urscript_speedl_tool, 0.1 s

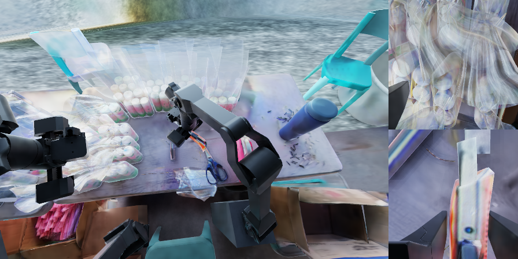R -19 573 269, -1 100 0, 64 0 77, 27. L -327 398 109, -10 97 20, 27 22 -94, 86. Camera 635, 0 89 45, 100 0 0

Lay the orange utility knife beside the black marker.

speedl(in_tool([0.023, -0.006, 0.023, 0.01, -0.02, 0.75]), a=5) # right
rq_move(223) # right
speedl(in_tool([0.000, 0.000, 0.000, 0.00, 0.00, 0.00]), a=5) # left
rq_move(0) # left
